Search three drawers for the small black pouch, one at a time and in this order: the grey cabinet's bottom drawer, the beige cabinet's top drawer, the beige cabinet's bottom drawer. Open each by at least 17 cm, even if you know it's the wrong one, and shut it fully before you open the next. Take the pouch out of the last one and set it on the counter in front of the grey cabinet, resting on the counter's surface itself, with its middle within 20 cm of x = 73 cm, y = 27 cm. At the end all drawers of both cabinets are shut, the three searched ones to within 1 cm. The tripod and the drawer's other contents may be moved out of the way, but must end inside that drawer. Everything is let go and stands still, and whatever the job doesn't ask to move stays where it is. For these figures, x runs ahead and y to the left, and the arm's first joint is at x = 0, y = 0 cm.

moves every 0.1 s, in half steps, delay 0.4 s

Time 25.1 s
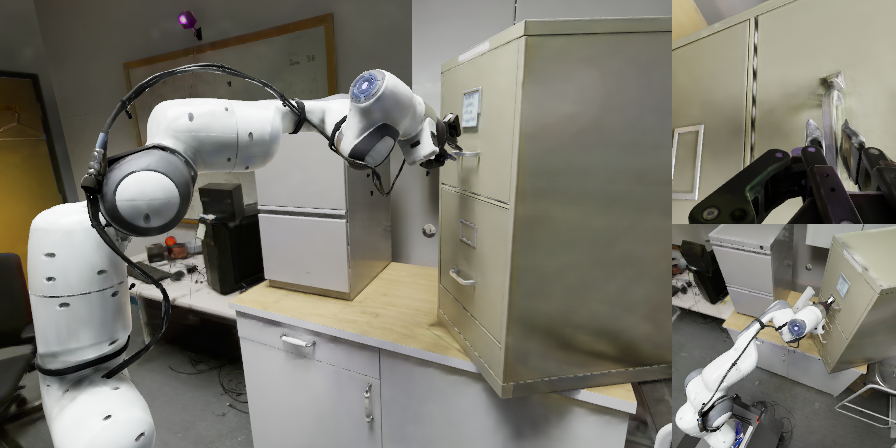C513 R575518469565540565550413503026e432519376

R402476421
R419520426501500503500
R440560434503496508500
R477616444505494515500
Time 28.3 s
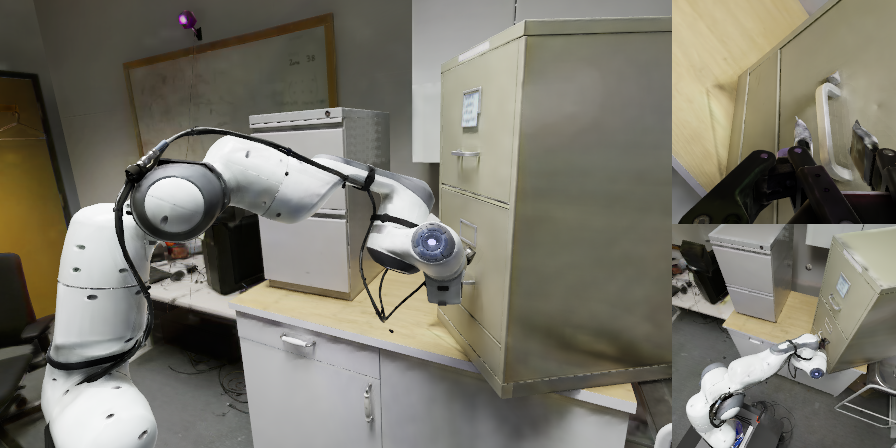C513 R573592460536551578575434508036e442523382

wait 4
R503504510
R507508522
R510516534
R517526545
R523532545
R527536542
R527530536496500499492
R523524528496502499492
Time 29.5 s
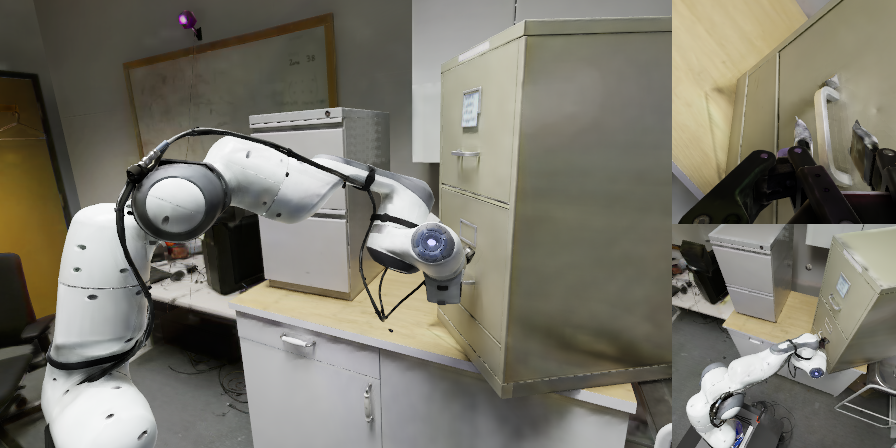C513 R573592462536550579575435507036e442524382

R520516521496502499488
R516510515498502499493
R513508511498502499495
R511508511
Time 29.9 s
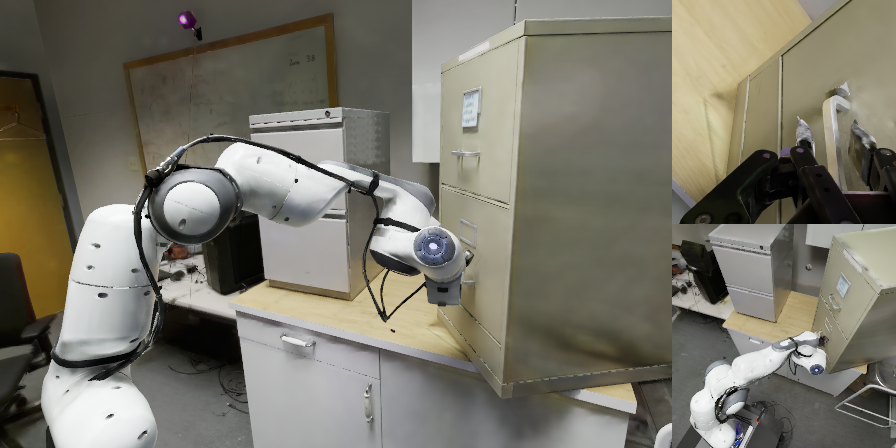C513 R574596467535550579576435508031e445526385

R510508508498502499478
R510508508498502499478
R508508507497502501481
R502512507497500501488
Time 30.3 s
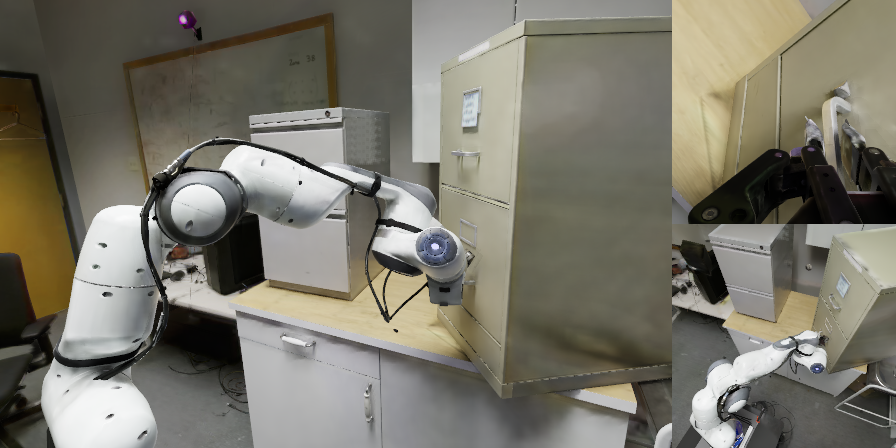C513 R576596468535550579575435508021e446527387

R502512507497500501488
R502512507497500501488
R502512507
R502512507
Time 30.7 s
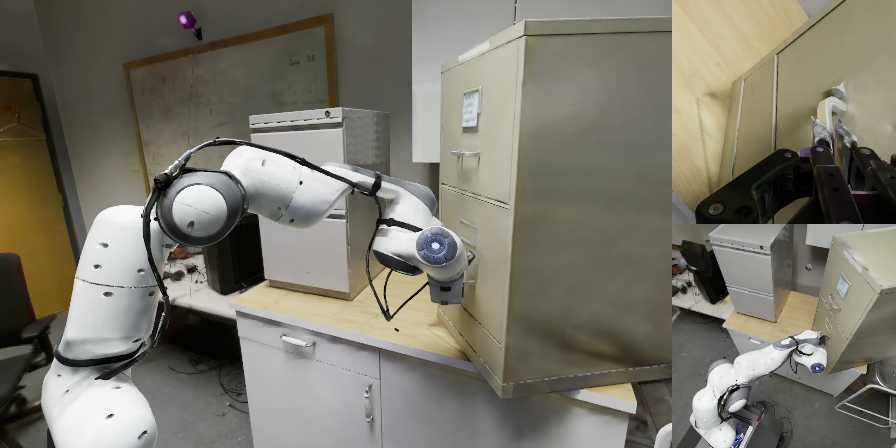C513 R576596469536550579575434508012e446527387

R502512507
R502512507
R473512503
R444512500
R399512495
R354512491
R310512487499496504490
R275512482500492506490
R255512480502488507490
R245512479503486508490
R243510478503486508490
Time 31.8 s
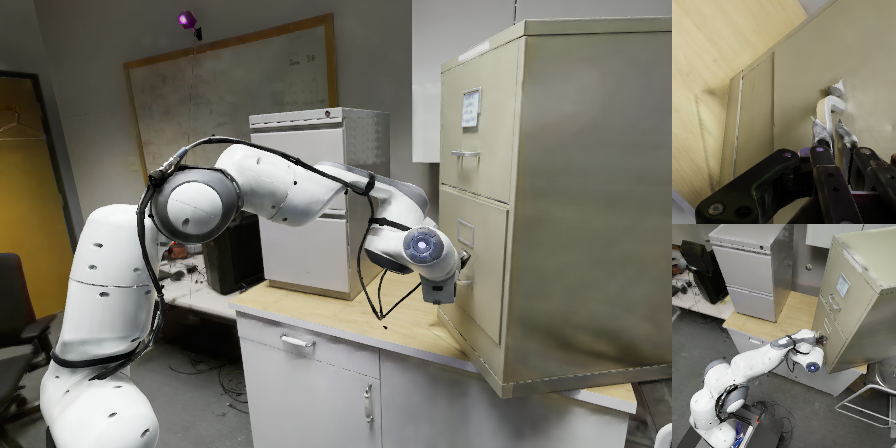C513 R573596468541550576574432505012e443525385

R245510479503486508490
R246510479503486508490
R251510479503486508490
R255510480503486508490
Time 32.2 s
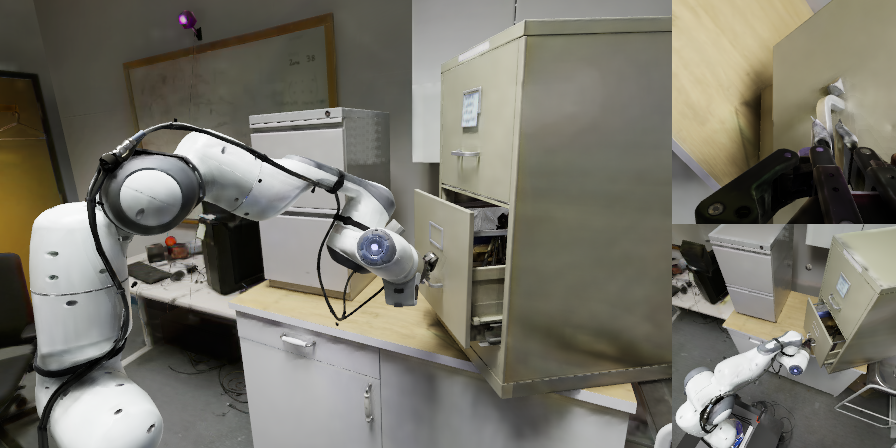C513 R553596466542551575573432504012e431518376

R257510479504486506490
R259510480504486506490
R262510479504486506490
R278508481505486504490
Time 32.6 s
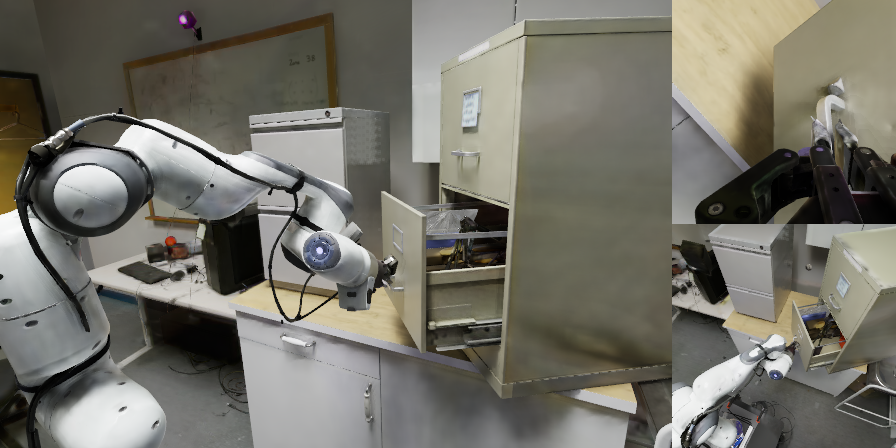C513 R528596464542551575574433505012e418514363

R294508483505486504490
R342508488505486504490
R387508493506486502490
R437508497506488502490
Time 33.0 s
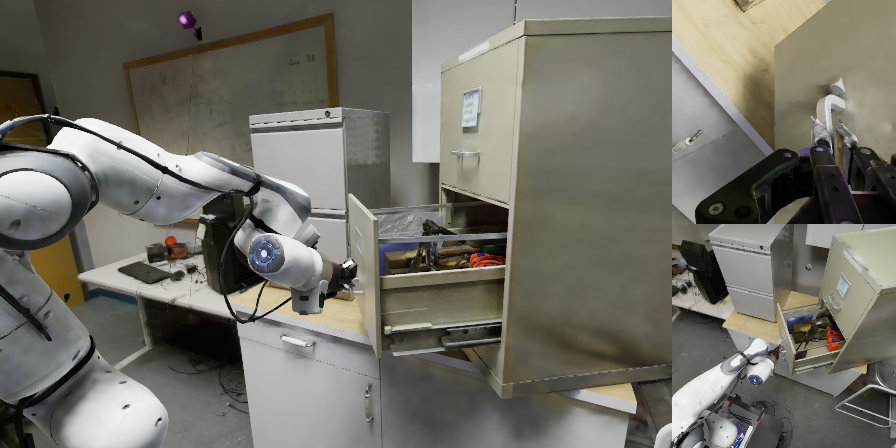C513 R504596461541552575575434505012e406515350

R474508501503492503490
R484508502503492503490
R484508502503492503490
R484508502503492503490
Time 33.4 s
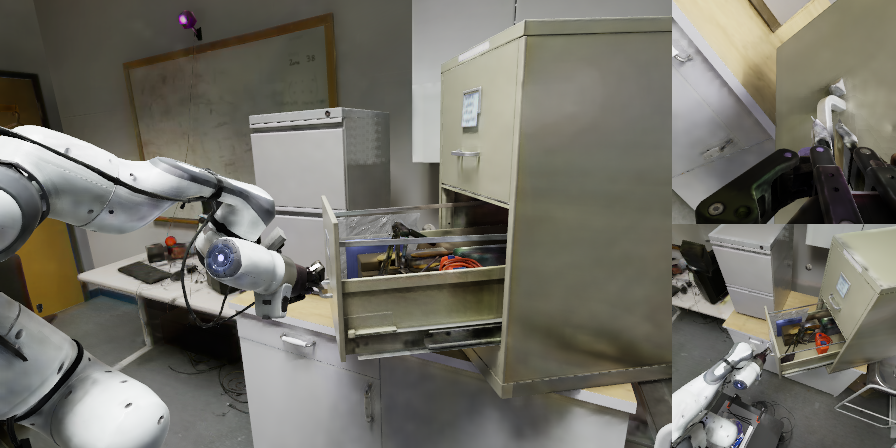C513 R487596460539552576575434506012e398517340

R484508502503492503490
R484508502503492503490
R484508502503494503490
R484508502503494503490
R486508503
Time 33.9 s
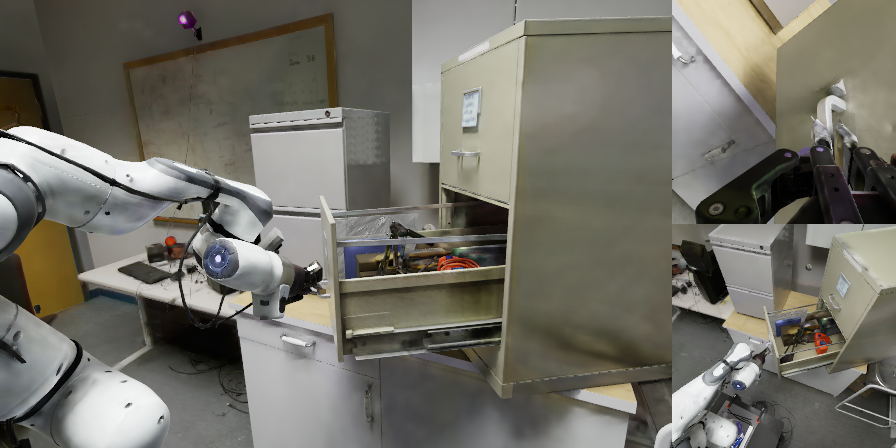C513 R486596459539552576575434507012e398517339

R486508503
R486508503
R486508503
R486510503
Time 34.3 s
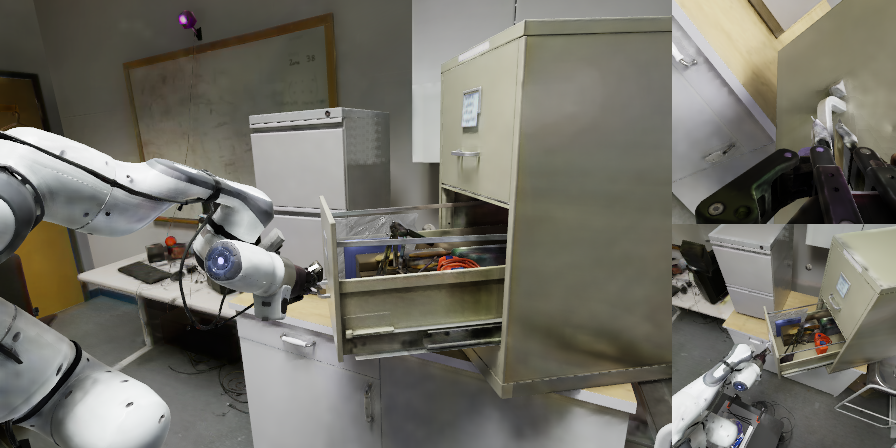C513 R486596459538551577575434507012e398517339

R486508503
R491502501500500500515
R497494497500500500515
R493490491500500500515
R499482480499502497506
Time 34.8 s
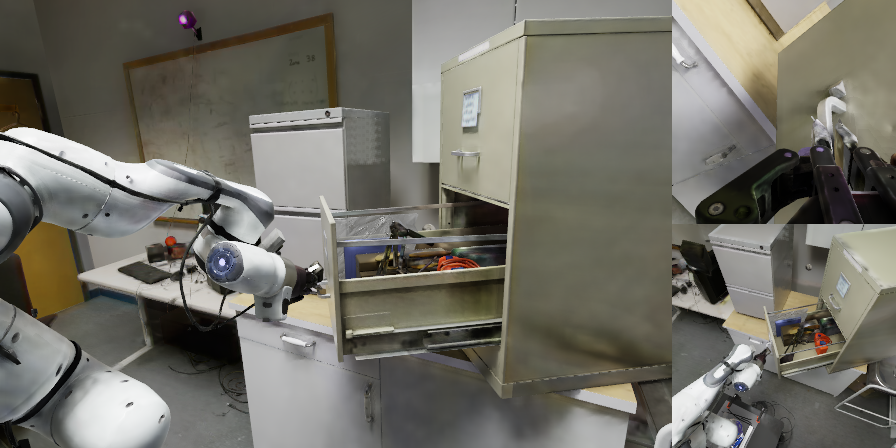C513 R486596459537550578575434507012e398518338

R497466463
R490454449500506496500
R483442449492496488540
R481430454485488479540e386554435
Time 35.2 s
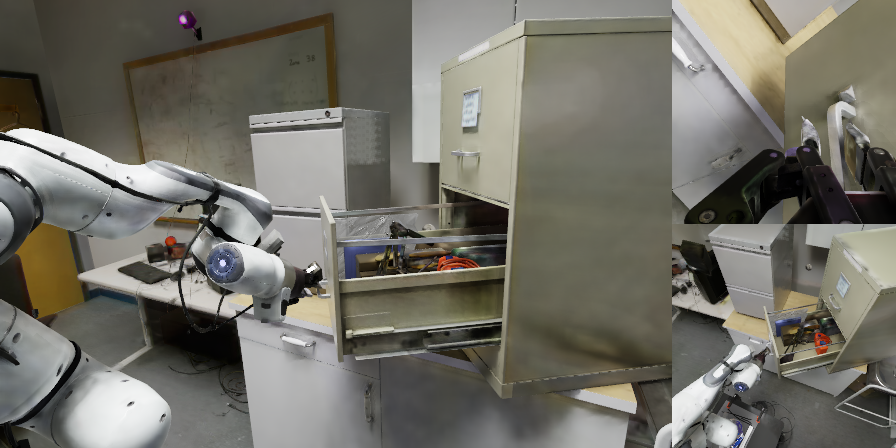C513 R484596460534551579576435509027e399518337

R479408464471472465538e328558479
R477394470458460454529e310556510
R484382468450454446520e330550531
R494372470449454444511
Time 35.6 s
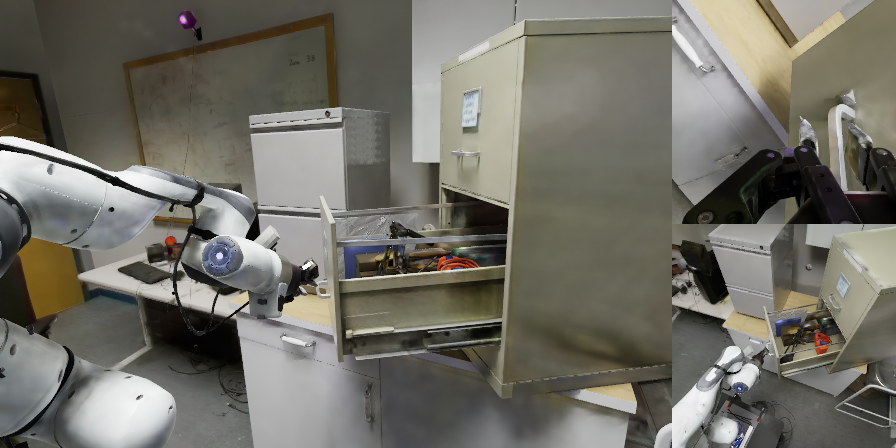C513 R481593458531553579575435514034e398521329

R509372482461458451500
R517378494469462458500
R526380499469456458500
R533376502463446456500
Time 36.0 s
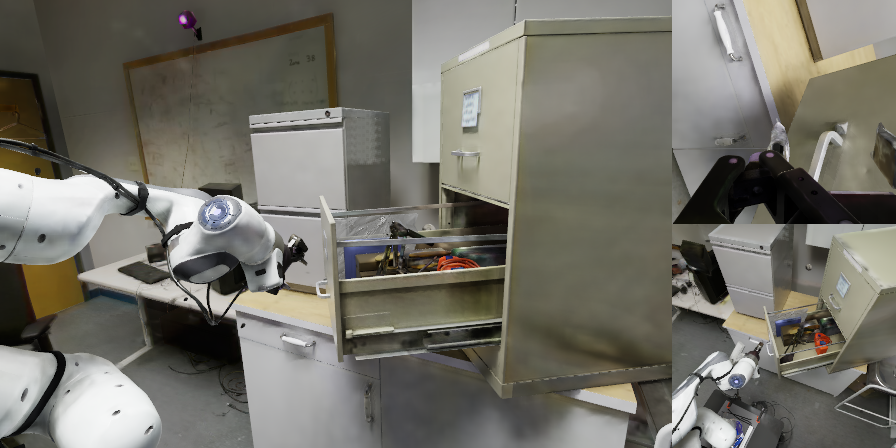C513 R473583456522564573555430545068e380527326

R543364499460436454500
R553354501458430454500
R559348503456428453500
R561348509456426453500
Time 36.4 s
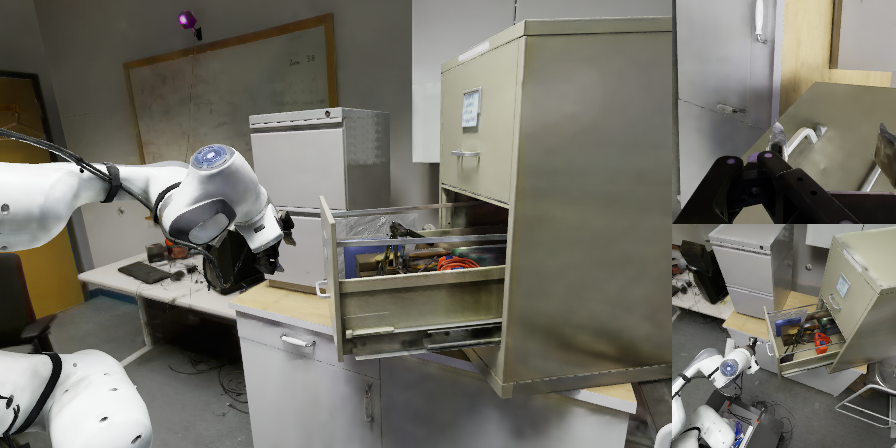C513 R470571452519575564530434569068e373530328

R559348514455424455500
R555350519455420455500
R560360521455420457500
R567368521455420457500
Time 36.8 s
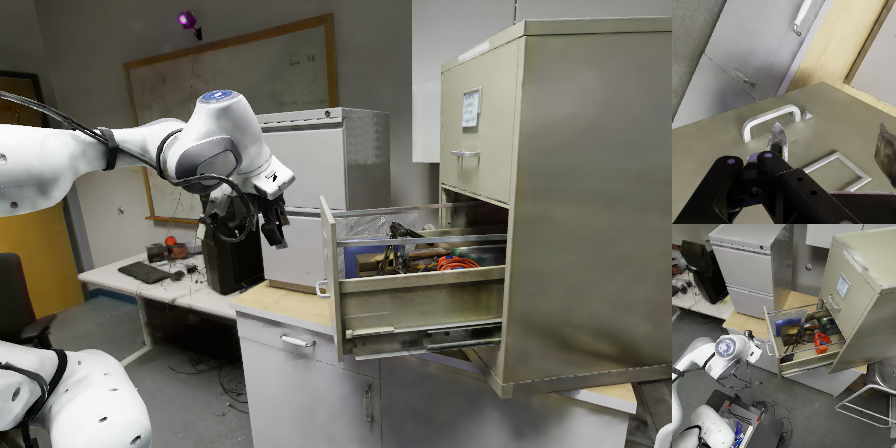C513 R471557448517585550492451587068e378526332

R574388524461418463500
R578402526466418472500
R587420525470412482500
R596432524472406489500
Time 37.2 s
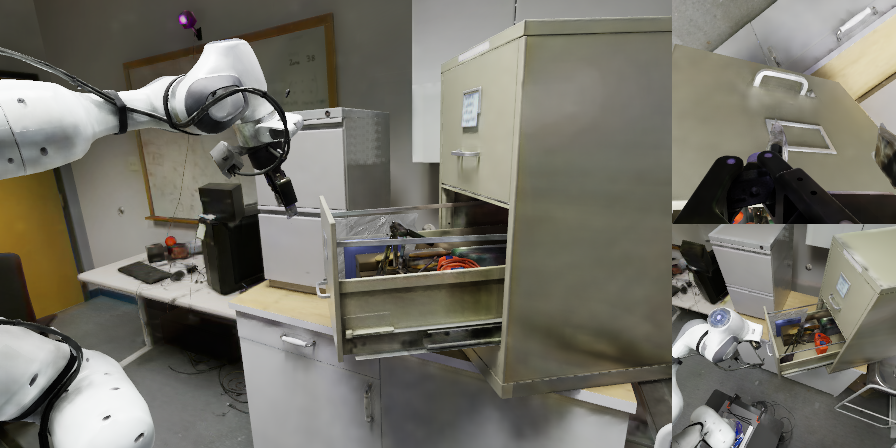C513 R476541445520592533454479586068e387520339

R610444527475400493500
R620454529475398493500
R623462532475398493500
R622468534475396493500
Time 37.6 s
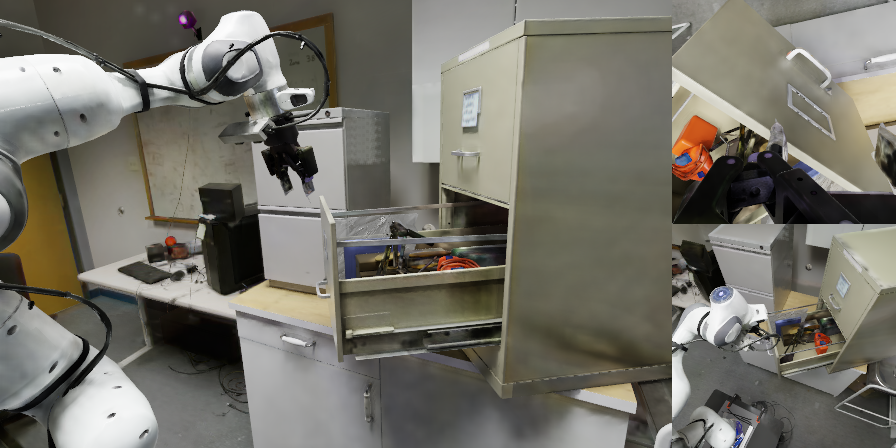C513 R483533444520596521424502565068e398516347

R611476534477400493500
R601482533479406492500
R588492532484418496500
R577500528490430498500
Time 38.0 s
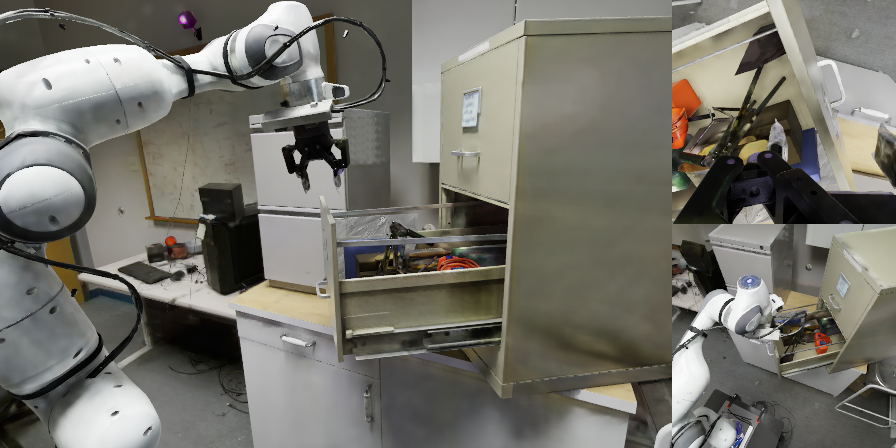C513 R497532442512598513403508523068e411514358

R572534524490428505500
R570568518488422510500
R561588515489424511500
R553598514492432510500
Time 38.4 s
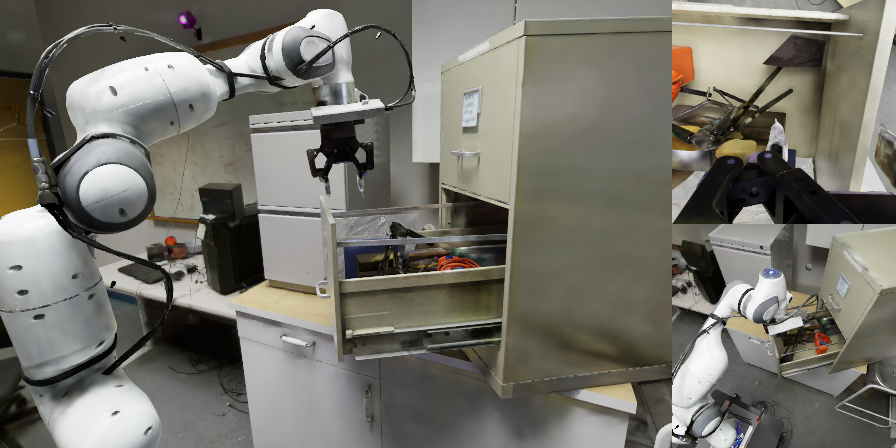C513 R508536443506600503402507482068e423515370

R539596511500446506500
R530590512506456502500
R524584509511464500500
R519582507513468499500
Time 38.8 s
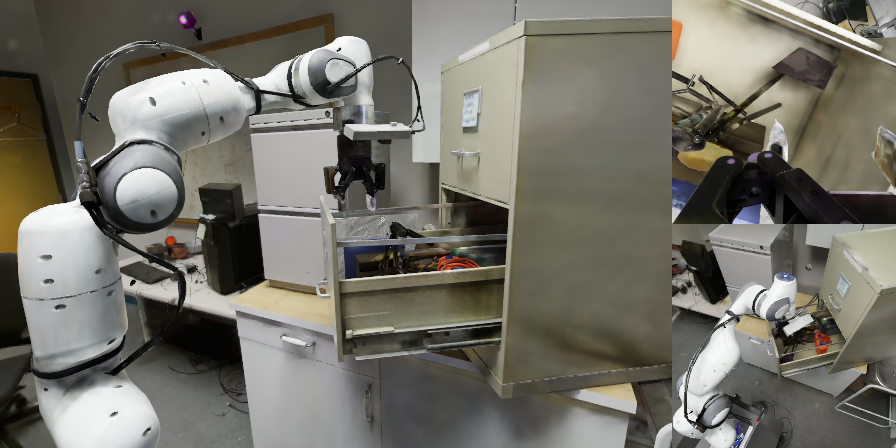C513 R513548443498600493412495453068e429518376

R515576506514470497500
R513568505515472495500
R513538509516478493500
R515512512516482491500
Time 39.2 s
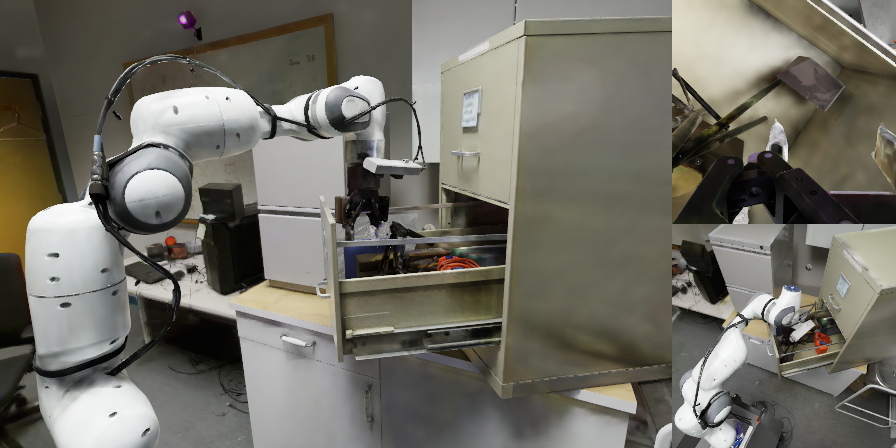C513 R515565442493599487422486439068e430518378

R520490516516486491500
R523478519517486489500
R524476522517488489500
R526478523517488489500
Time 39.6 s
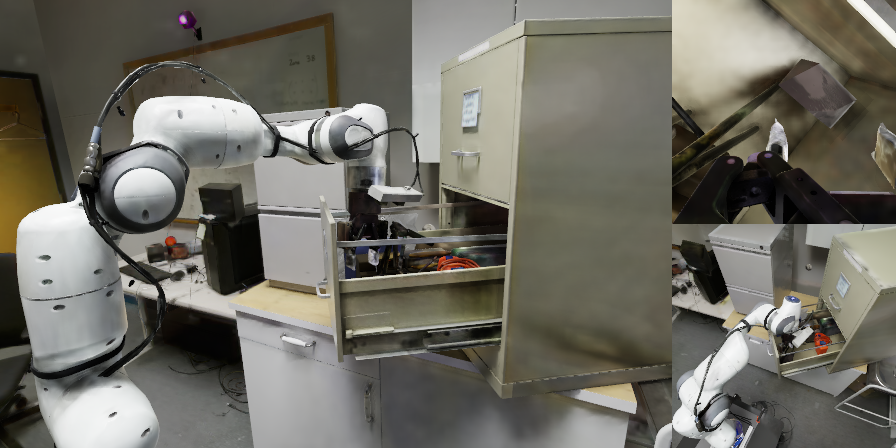C513 R514577440491598485427483434068e428517376

R523484519514490492500
R516490515510492495500
R508496512507496498500
R503502510
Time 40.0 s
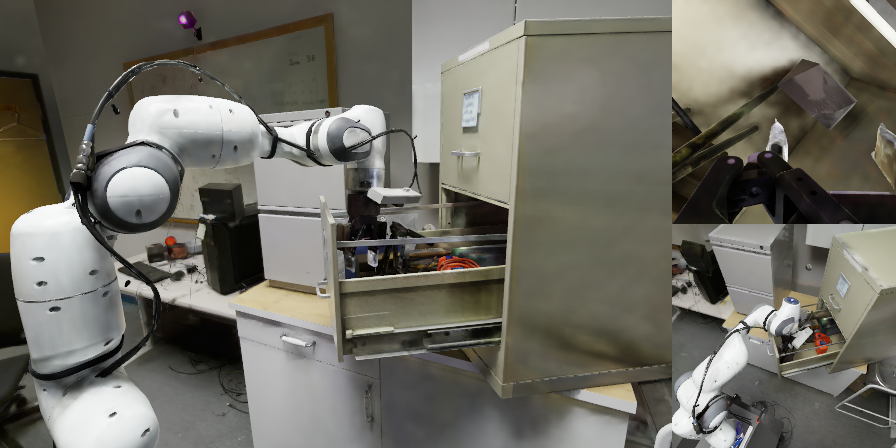C513 R514577440492599487428486432068e427517374

R499504508
R498502506
hold
hold
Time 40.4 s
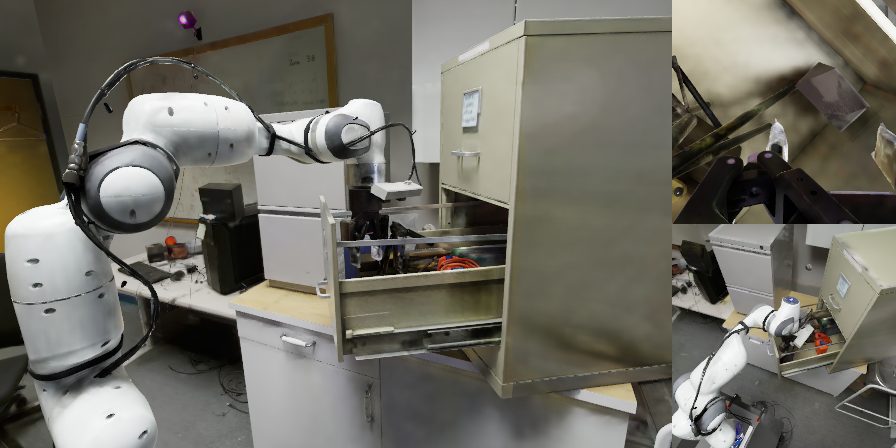C513 R517575442497600491430491429068e426517373

hold
hold
R495512496499498504494
R490526492497496507494
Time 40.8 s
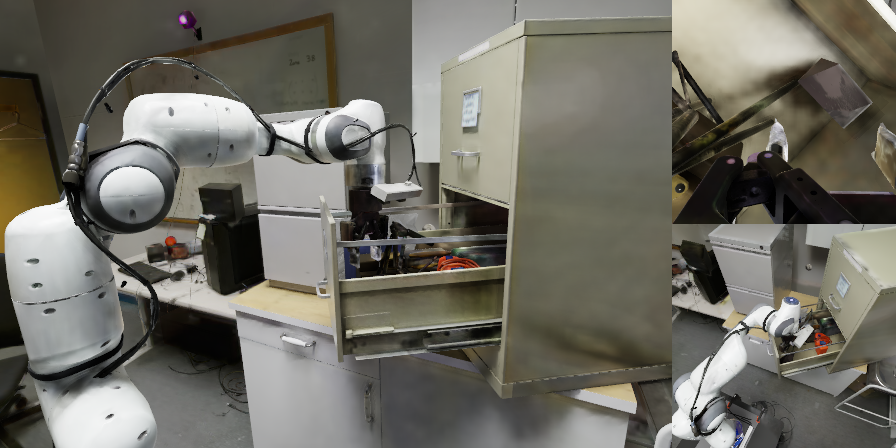C513 R516575443496600493431492429068e426517373

R487536489494492510500
R487542489493490512500
R488540491491488512500
R491536495491488512500
R494530498490484509500
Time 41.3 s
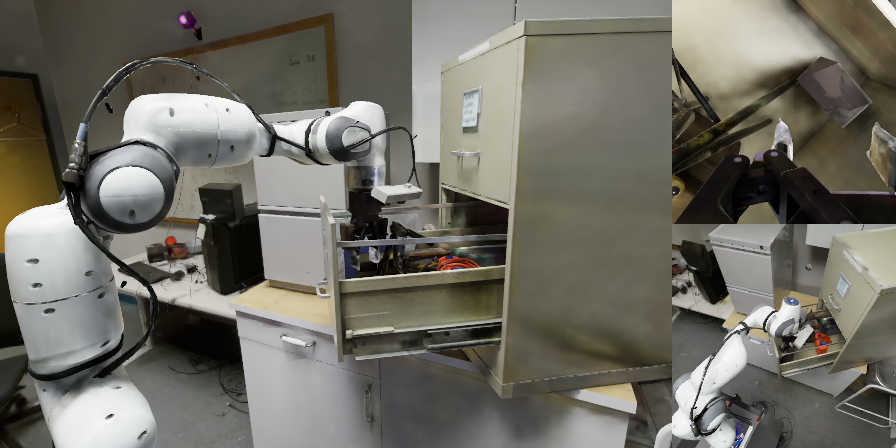C513 R515577442494600492431491428062e427517373

R496526499491482507500
R498524495492478505500
R501522492490476503500
R505520487491476501500
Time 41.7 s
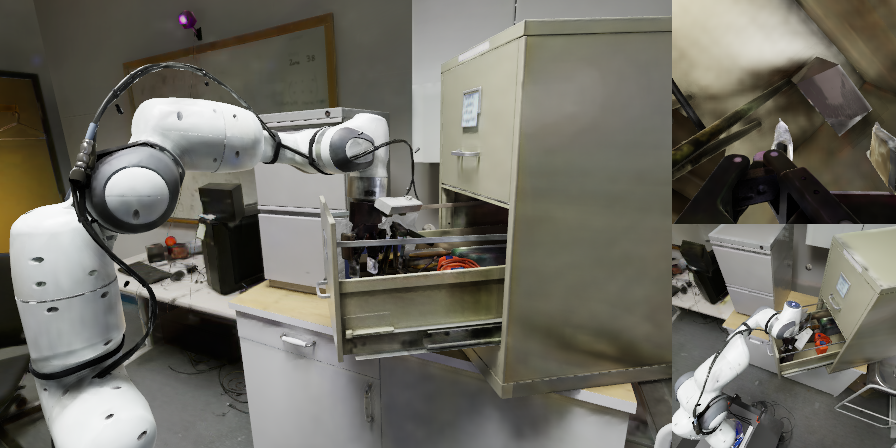C513 R514583441491599490436486424062e428517374

R511520483492474499500
R514522480493474497500
R517524479493474495500
R517522479495476496500
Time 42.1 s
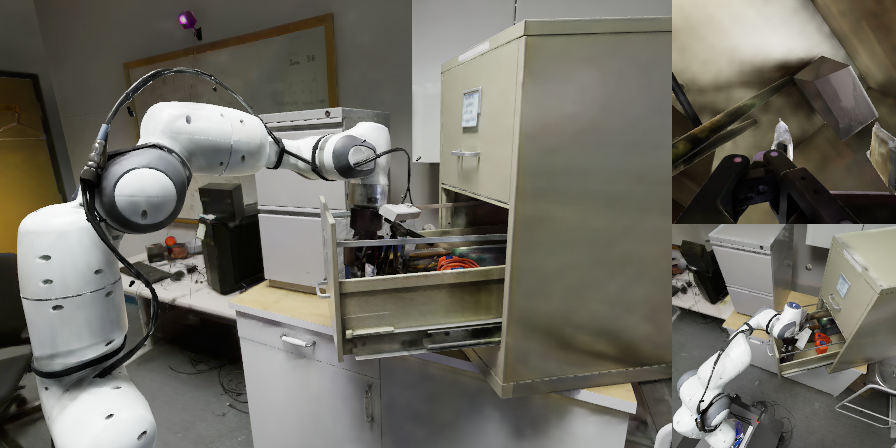C513 R514587442489599487444483419062e429518376

R515520478495478496500
R512514479495484496500
R510508480496488494500
R508504484496492494460
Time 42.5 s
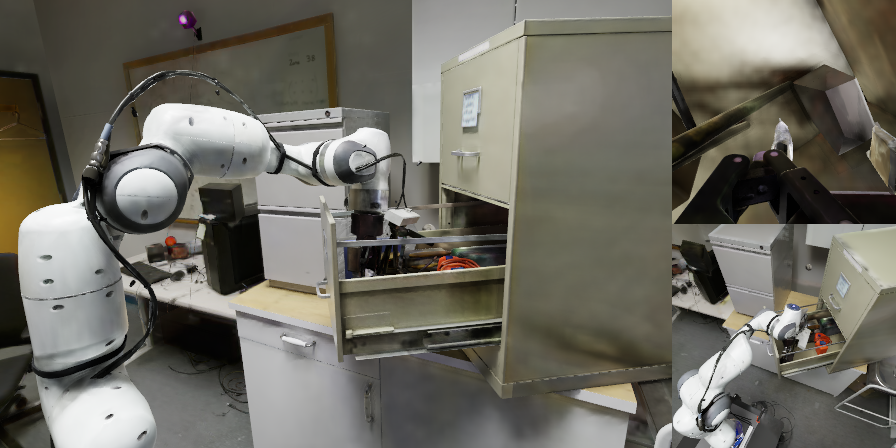C513 R515590441490598485455482413062e429518376

R505500487496494494460
R503496486496496494460
R502496488496496494460
R502496488496496494461
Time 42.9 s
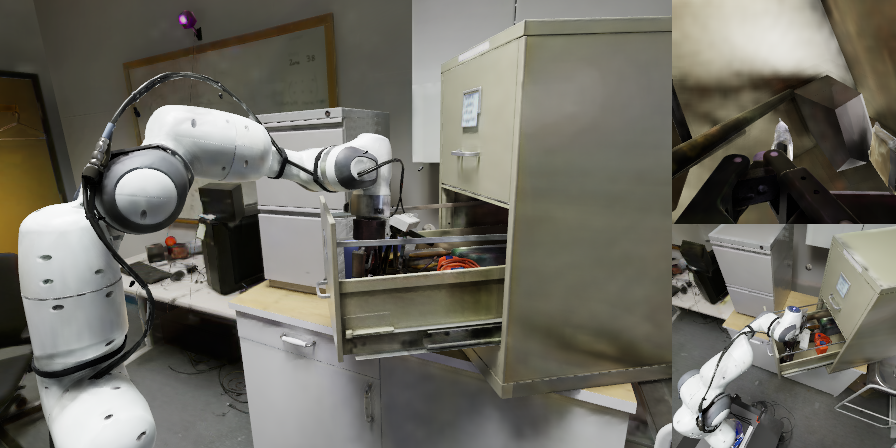C513 R516592439490598484461482410061e429518376

R501496492497498497470
R498498495499498497480
R500498496498500499486
R501500498498500499486
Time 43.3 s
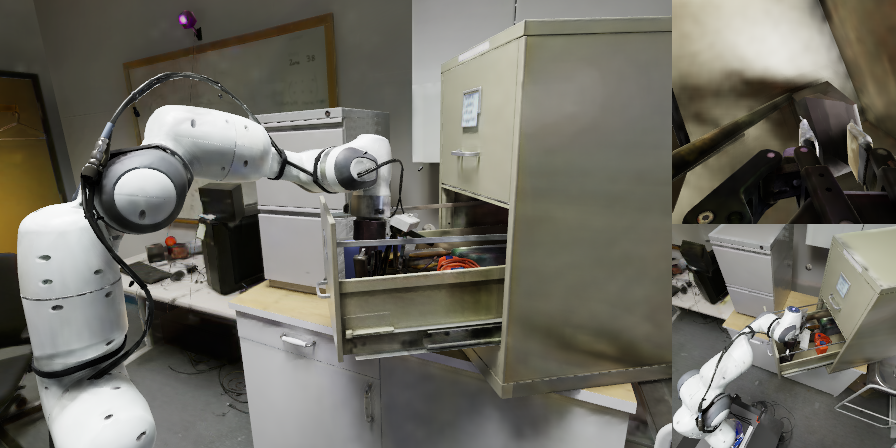C513 R516592439492598484462482409025e429518376

R500500500500500500486
hold
hold
hold
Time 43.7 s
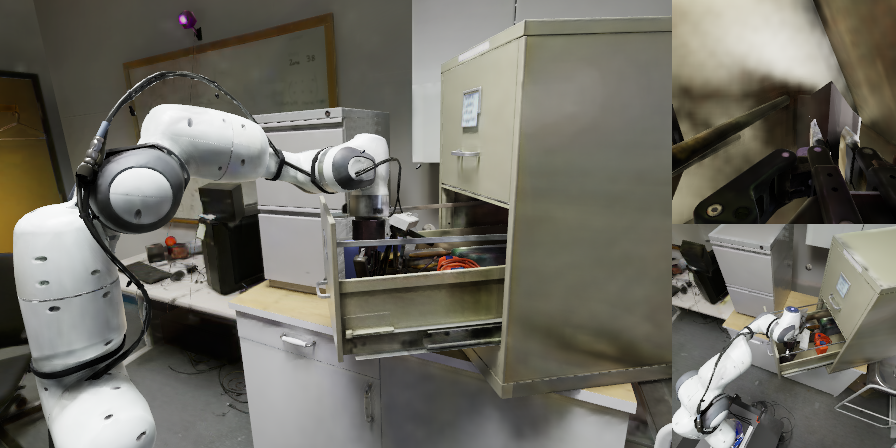C513 R516592438493598483463481409014e428517375

hold
R507492503497498497490
R516482504496494494490
R524468509493492491490
R531456514494492489490
R529440520496498488490
R527432525498502489490
R518424526501508492490
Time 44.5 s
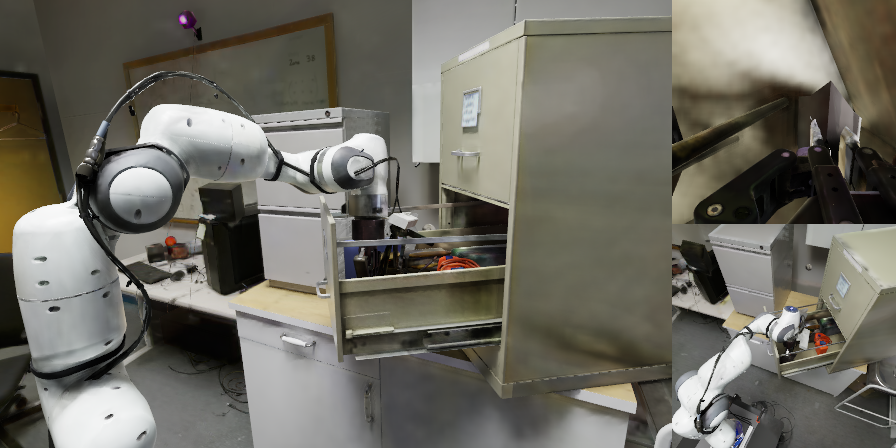C513 R517592437495598481464481409014e428517375

R510418525503514493490
R501414526507520494490
R496412528508522495490
R488408530510524495490
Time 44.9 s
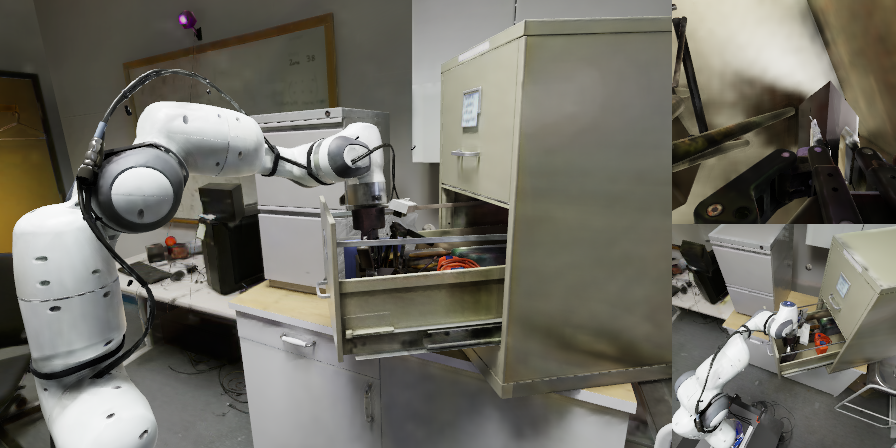C513 R521585440503598481465483408014e428517375

R483406532514522497490
R480404535516520498490
R477404536518518498490
R480404535517516496490
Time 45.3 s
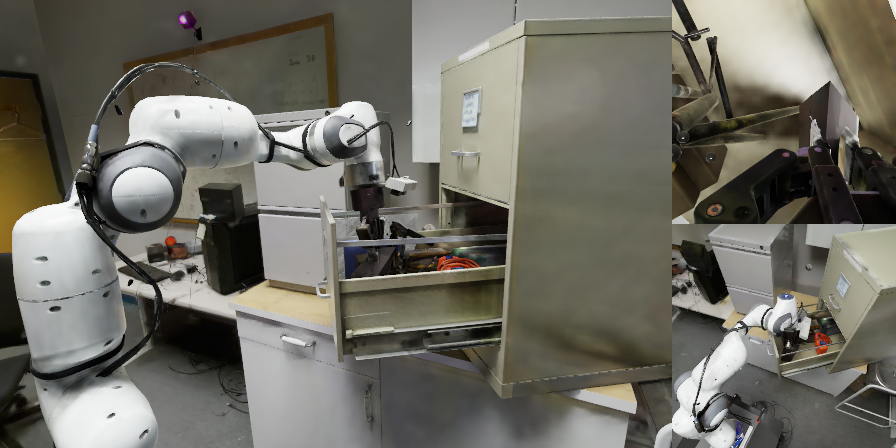C513 R522573443507599485460489409014e427517375

R483404534517512496490
R487404534517508494490
R489406534517506494490
R494408532516504493490
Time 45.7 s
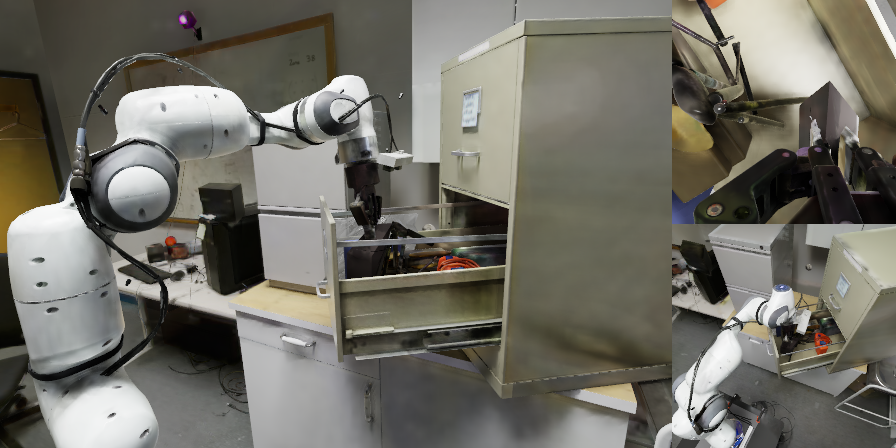C513 R521560447512599492454498411014e426517374

R497410531516504493490
R500414532514502491490
R505418532514502491490
R507424531514502491490
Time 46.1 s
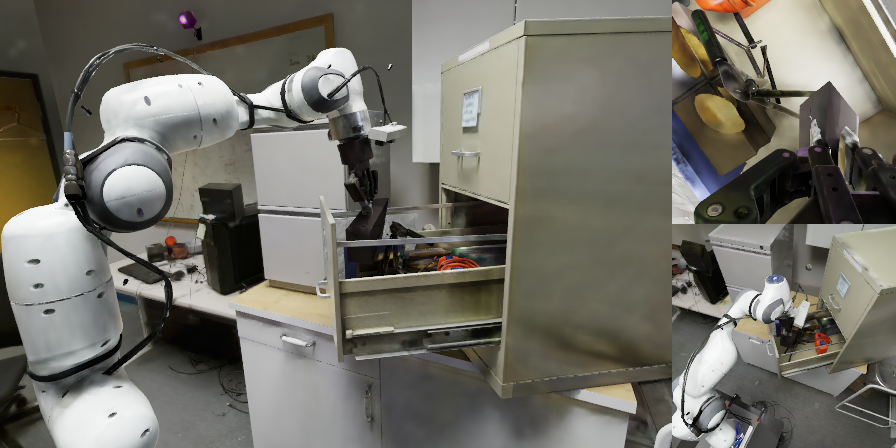C513 R521546450519598499453508412014e425516374

R514428531514502491490
R515436534514504491490
R517442539516506493490
R514452546519512496490
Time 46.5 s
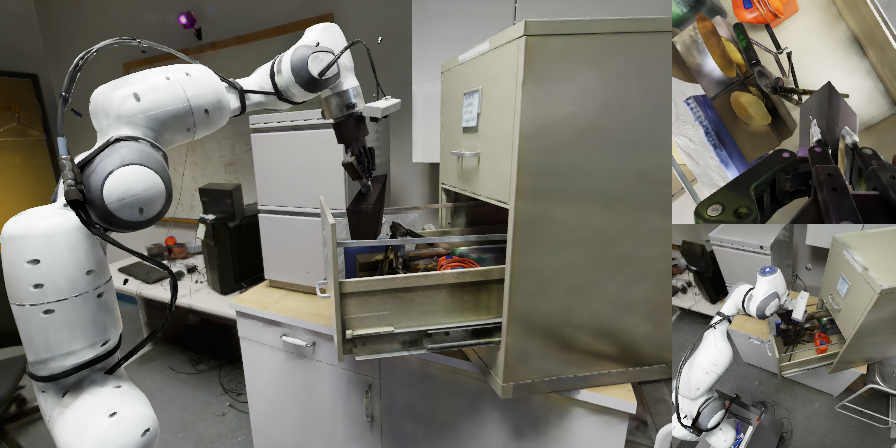C513 R521534453526596506455518412014e424516374

R511460554519516501490
R508474550516514502490
R509486542513510505490
R509494533509508505490
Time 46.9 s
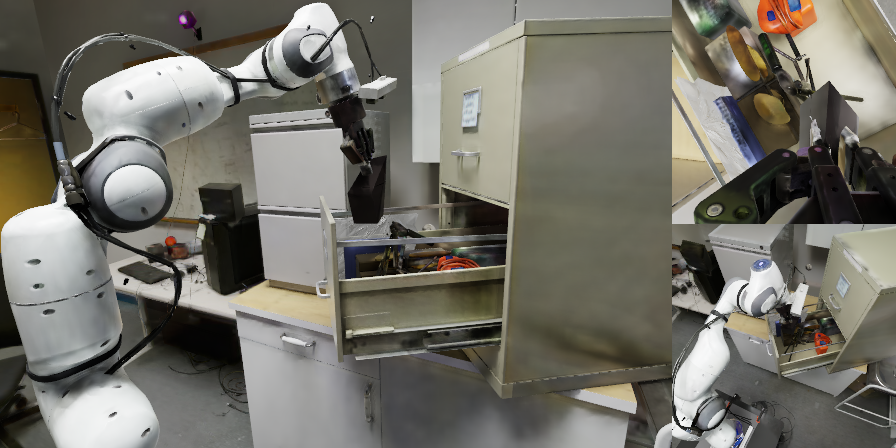C513 R522525455531594512457525414014e425516374

R508496529507506505490
R508496524507506505490
R505496521507506505490
R504496517505504504490
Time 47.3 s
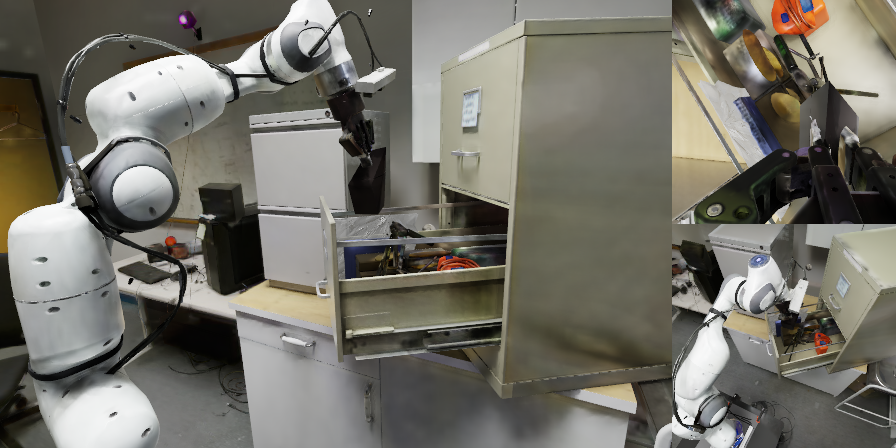C513 R522521458533593515454530417014e426517376

R503494510
R501492503
R498494495
R496496494
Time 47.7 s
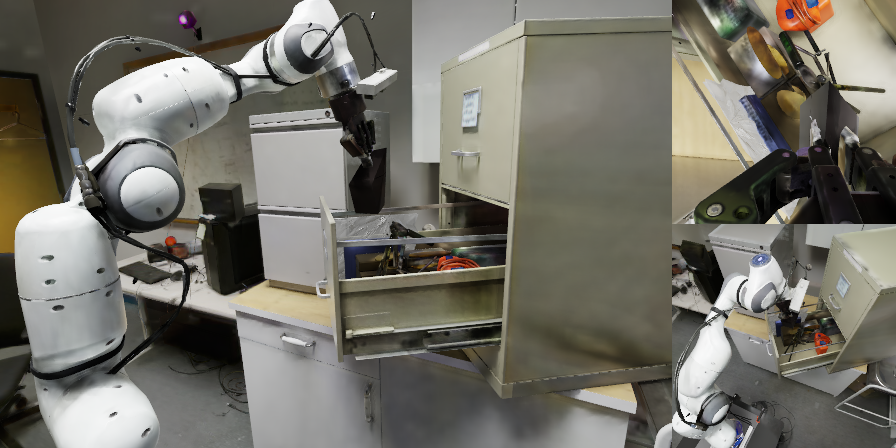C513 R523521460532593516452531418014e427517377

R496498494
R497502497
R496502499
R498504499
